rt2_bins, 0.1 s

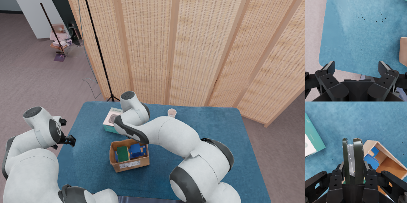R 466 140 238, 0 -2 -100, -58 -82 2, 34. L 300 507 277, 0 0 -100, 23 -97 0, 85. Camera -48 -10 1129, 65 4 -76, 8 -100 1

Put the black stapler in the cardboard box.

0 118 129 123 128 128 102 255 128 128 128 128 128 128 1
